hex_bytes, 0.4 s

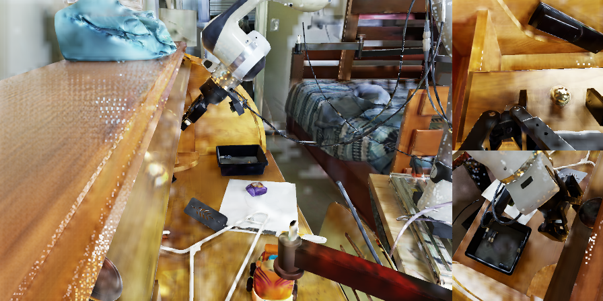R -134 311 955, -69 72 -5, 6 -1 -100, 61. Camera 512, 0 39 92, 100 0 0

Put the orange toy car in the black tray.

A1D8875C67F28137E13C8
